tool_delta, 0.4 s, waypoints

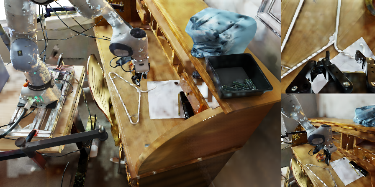R 6 910 848, 5 100 8, 58 -10 81, 54. Camera 1001, 0 77 64, 100 0 0

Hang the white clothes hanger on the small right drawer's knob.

R552502508510507510501
